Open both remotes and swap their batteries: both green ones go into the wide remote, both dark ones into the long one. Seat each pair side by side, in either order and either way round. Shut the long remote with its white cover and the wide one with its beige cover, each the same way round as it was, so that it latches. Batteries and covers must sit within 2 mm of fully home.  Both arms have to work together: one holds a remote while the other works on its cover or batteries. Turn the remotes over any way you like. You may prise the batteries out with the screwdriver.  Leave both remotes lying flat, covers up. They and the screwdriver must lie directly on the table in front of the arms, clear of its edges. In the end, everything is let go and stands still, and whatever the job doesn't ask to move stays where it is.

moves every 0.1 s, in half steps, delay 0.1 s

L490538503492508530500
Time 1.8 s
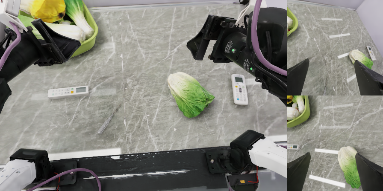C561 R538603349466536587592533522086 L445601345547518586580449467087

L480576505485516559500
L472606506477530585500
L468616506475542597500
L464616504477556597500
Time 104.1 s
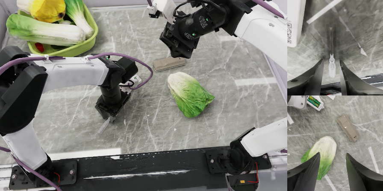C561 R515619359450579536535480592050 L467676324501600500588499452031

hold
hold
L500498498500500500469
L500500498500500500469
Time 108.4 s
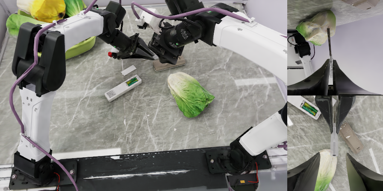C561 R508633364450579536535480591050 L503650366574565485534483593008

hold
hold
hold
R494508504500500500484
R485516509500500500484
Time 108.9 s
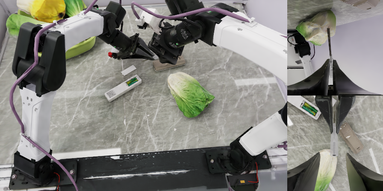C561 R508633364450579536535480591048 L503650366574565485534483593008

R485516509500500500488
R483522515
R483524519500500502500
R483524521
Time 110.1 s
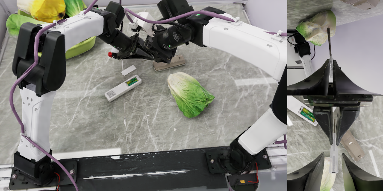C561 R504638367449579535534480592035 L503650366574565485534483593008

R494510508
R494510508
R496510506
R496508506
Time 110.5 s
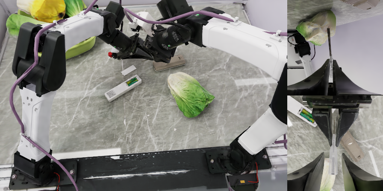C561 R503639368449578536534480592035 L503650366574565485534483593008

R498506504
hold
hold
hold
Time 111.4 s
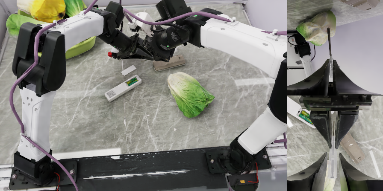C561 R503640368449578536535481592019 L503651366574566485534483592008

R502496500500500500488
R502496500500500500488
R502496500500500500488
R502496500
R502496500
R502496500
R502496500
R502496498
R502496498
R500496498
R500496498
R500496498
R500496498
R502496498
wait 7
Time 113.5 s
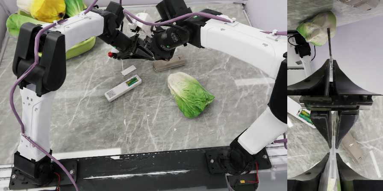C561 R503640368449578536535481592014 L503651366574566485534483592008

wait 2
L500500502500500500533
L500500502500500500533
L498500502500500500529
R494494508
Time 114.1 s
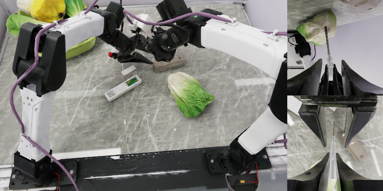C561 R504641367450580534535482592014 L503651365574565485534483592039

R491492510506500504490
R491492512506500504490
R491492512506500504490
R493494510 L484486505
R494496508 L467472508
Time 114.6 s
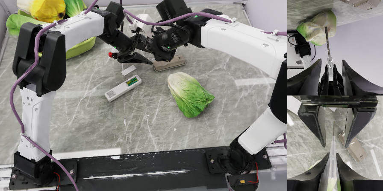C561 R503640368449579535535481592014 L503651365574565485534483592040

R496498504 L457462512
L453458511
L471470508531516492500
L492484506559532483500
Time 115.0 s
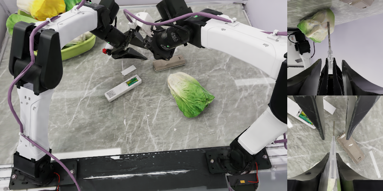C561 R502640368449578536535480592014 L497647368574565486533483593040

R537504514494490502490 L510494507587544477500
R574504530492480504490 L519498511604550472500
R606506544488472505490 L525498515616552472500
R616506545486464503490 L531486522624554469500
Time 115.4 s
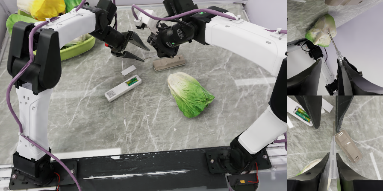C561 R509639372446577535534482592014 L497651370578563492545455577040

R602510532484454505490 L535480522630554471540
R593524525478448505490 L539476522634554471540
R593540515472446504490 L541478520636552474530
R598540509470448506490 L541478522638550474500
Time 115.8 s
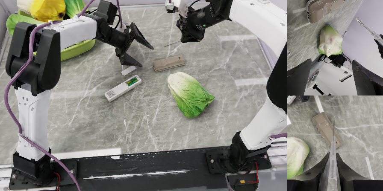C561 R528636384441576528523483596014 L499654373584555502551421534078

R598536505471448508490 L539476526638548476500
R596532499469448510490 L538474528640546476500
R563544484471456510490 L540470530641542478500
R534558468471464510490 L540468528643540478500
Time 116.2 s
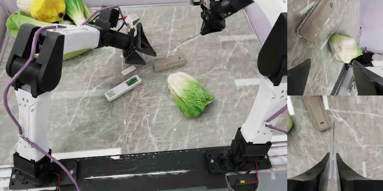C561 R548638395437577513504487599014 L504657376590542510543414471079

R501554446471476510490 L540466528645536478500
R483534451475482511490 L540462530647534478500
R482522461481490511490 L540460532649532478500
R482522465481492511490 L540464530647528478500
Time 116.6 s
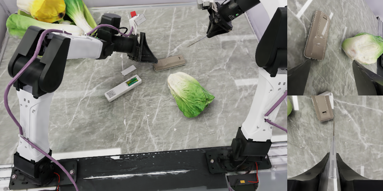C561 R550642393436577505497490599014 L507658378595529514530438428079

R484522469479494509490 L537474526625522481500
R484522467479496509490 L529492520599516486500
R488522469480496507490 L521512511565508492500
R489520477484498505490 L516520505540504494500
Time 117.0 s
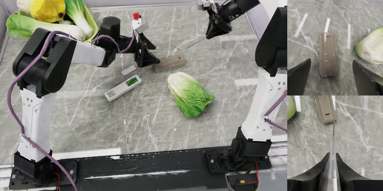C561 R549642391435576502495492600014 L511655381598514514517481403079

R493514484488498503490 L512522501524502495500
R495508490494500502490 L512524499516500497500
R496502494 L510532497512500505500
L510536495507500512500
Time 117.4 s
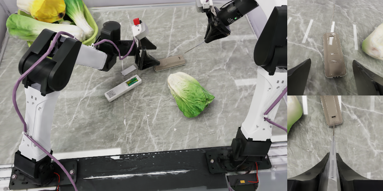C561 R548645389433574497494499600014 L511658382598512514515491402079

L510540495505500518500
R502496504 L510546495503498524500
R502496504 L510544501503498526500
R502496502 L510542507505496526500
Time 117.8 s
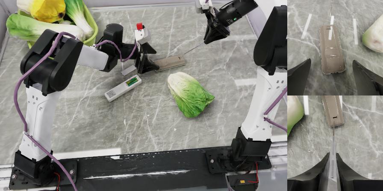C561 R548645388433574496494499600014 L511663380597519512513492401079

R502496502 L508530508505496520500
R502496504 L506524506505494514500
R502496504 L506516506504494508500
R502494504 L508510506506496504500
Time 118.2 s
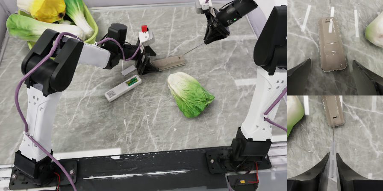C561 R548645388433574496494500600014 L511667380596527511514492401079

R502494504 L510506507506496502500
R502494502 L510504507506496502500
R502494500 L510504507506496502500
R502494500 L508500506
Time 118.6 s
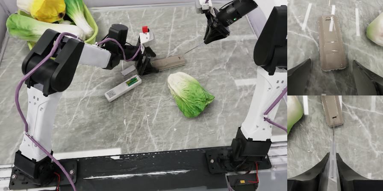C561 R548645389433574497494499600014 L512668380595529512515493401079

R502494500 L504498506
R502494500 L502494508
R502494500 L500494506
R502494500 L500494504
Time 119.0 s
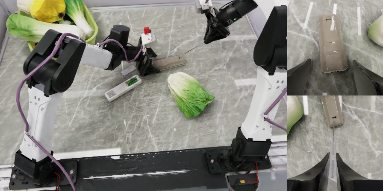C561 R548645389433574497494499600014 L513669381595530514516494401079

R502496500 L500496502
hold
hold
hold
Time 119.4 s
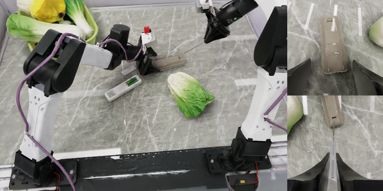C561 R548645389433574497494498600014 L513668381595529514516495401079

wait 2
R502508498 L500508500
R502512498 L500514500
R502512496 L500514502
R502516496 L500510504498504500500
R502518496500502500490 L500502508500508500500
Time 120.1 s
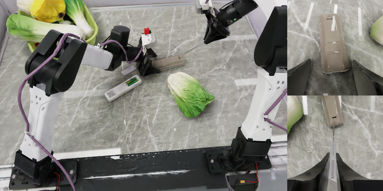C561 R548646388433574497494498600014 L513670381595529514516495401079

R502516496 L500496506500508498500
R502512498 L496500504498510500500
R502506500 L490508501494510502500
R502504500 L488512501494508502500
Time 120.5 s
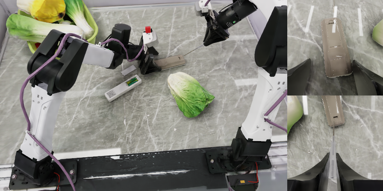C561 R548647388433574498494498600014 L514669383595528512513498401079

R502504498 L484512499492506502500
R500504498 L482510497492502502480
R500504498 L484510497492502502480
L486510497494500502485
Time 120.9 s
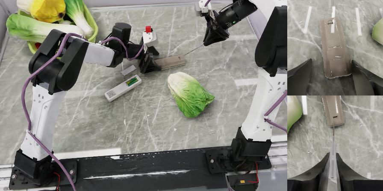C561 R548647388433574498495498600014 L515669383596527509510498401068

L486510499494500502500
L486508499494500502500
L490508497
L494506498
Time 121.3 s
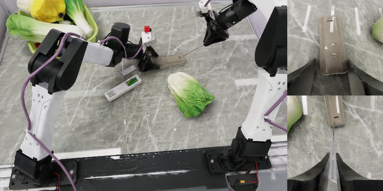C561 R548648388433574498495498600014 L513669383596528509510496401060

L500504496
L502502496
L502500498500500500474
L502498498500500500474
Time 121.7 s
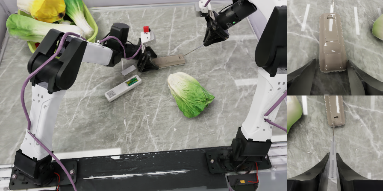C561 R548648388433574498495498600014 L512670383595529508510495401054

L502498498500500500481
L502498498500500500487
L502500498500500500486
L502498500500500500486
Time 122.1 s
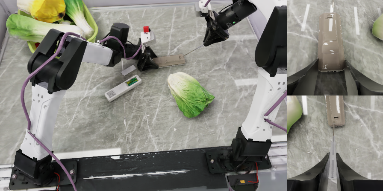C561 R548648388433574498495498600014 L512670383596528508510495401049

L502502498
L502504498
L502504498
hold
L502504498
L502504498
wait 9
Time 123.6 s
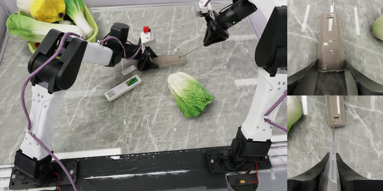C561 R548648388433574498495498600014 L513670383596528508510495401049

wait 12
R500506504
R500510508
R499514512
R499518516498500500490
R499520516
R497520516
R497524516496500500490
R495526516
R497526516
R497522516
R497520516
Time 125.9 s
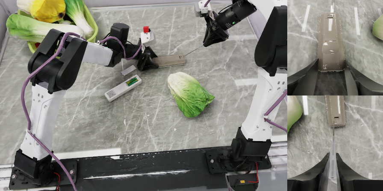C561 R548648388433574497495499600014 L513670383596528508510495401049

R497520516
R497520516
R495518514
R496512508
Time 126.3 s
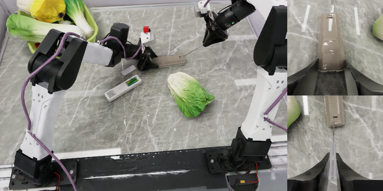C561 R548650389433574497495500600014 L513670383596528508510495401049

R496502504
R498496502
R500496502
R500496502
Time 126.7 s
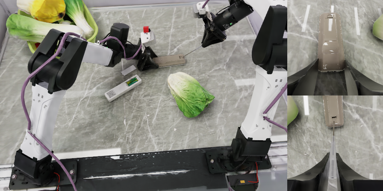C561 R547651390433574496495500600014 L513670383596528508510495401049

hold
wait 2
R498500498498498500490
R494502496
R494504498
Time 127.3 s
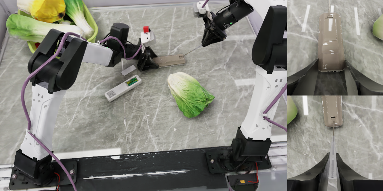C561 R547651390433574497495499600014 L513670383596528508510495401049

R494510494
R494514494494498500490
R496516496494498500490
R494518496494498500490
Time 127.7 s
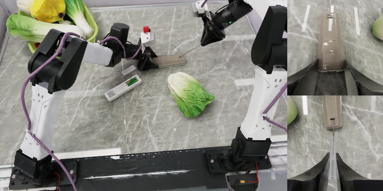C561 R546651390433574496494499600014 L513670383596528508510495401049

R494516496494498500490
R492512496
R492512498496496500490
R492510498
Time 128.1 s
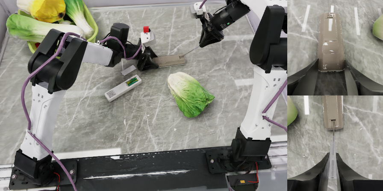C561 R545652390433574495493500600014 L513670383596528508510495401049

R494508498
R496506494
R500504494
R500504494
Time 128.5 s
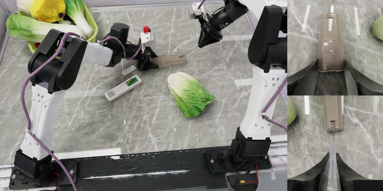C561 R544653391433574494492501600014 L513670383596528508510495401049

R500504494
R500504494
R500504494
R500502496
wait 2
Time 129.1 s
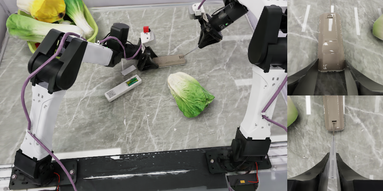C561 R544653390433574493492502600014 L513670383596528508510495401049

hold
R498498498
R498496498
R498496498
R498494498
R498494500
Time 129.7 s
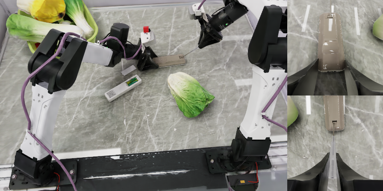C561 R544653390433574493492502600014 L513670383596528508510495401049

R498492500
R496492502504500500490
R496494502
R496492502
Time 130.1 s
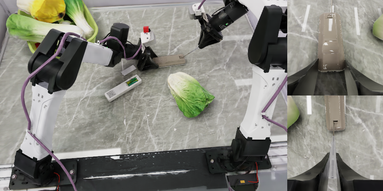C561 R544653389433574492492503600014 L513670383596528508510495401049

R496492502
R494492502
R494490502
R494490502
R494490502
R494490502
R494490502
R496490500
R496488500
R498488498
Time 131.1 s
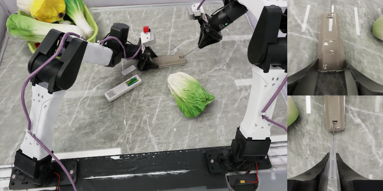C561 R544653390434575493491502600014 L513670383596528509510495401049

R500488498
R500490498
R500488498502502504490
R502488498
R502488498
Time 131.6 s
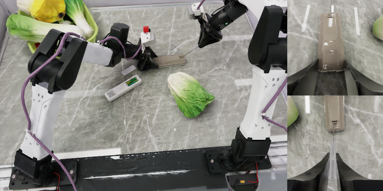C561 R544652390434575493491501600014 L513670383596528509510495401049

R502490498
R500492498
R500492498
R502494498
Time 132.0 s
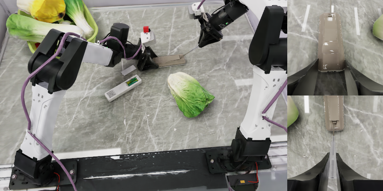C561 R544652390434575494491500600014 L513670383596528509510495401049

R502494500
R500496500
hold
hold
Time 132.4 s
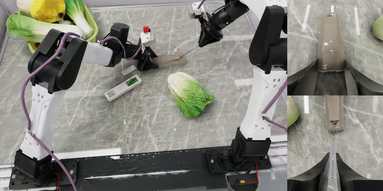C561 R544651390434575494491500600014 L513670383596528509510495401049

hold
hold
hold
hold
